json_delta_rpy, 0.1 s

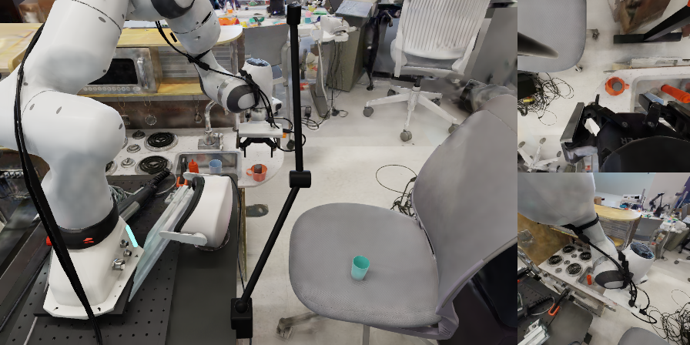R 507 -339 90, 0 0 -100, -1 100 0, 88. Camera -522 -345 849, 78 0 -63, 1 -100 0

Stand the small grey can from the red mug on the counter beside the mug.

{"arm": {"position": {"x": -2.2, "y": 0.4, "z": -4.0}}}
